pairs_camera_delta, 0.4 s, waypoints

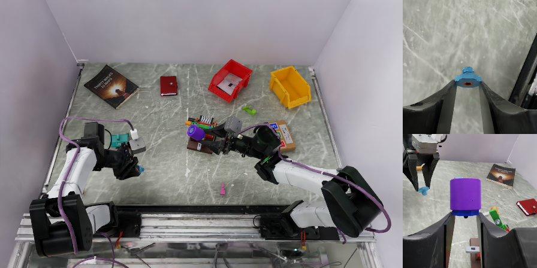R 7 8 858, -96 -29 5, 29 -91 31, 32. L -228 124 938, 68 19 71, 38 73 -56, 32. Camera 953, 3 -52 -85

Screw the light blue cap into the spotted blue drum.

R: position x=+1 y=-3 z=-4 rotation rx=+10.0 ry=+5.7 rz=-5.7 grip=-32 | L: position x=+26 y=-46 z=-50 rotation rx=-19.4 ry=-2.8 rz=-12.6 grip=-32
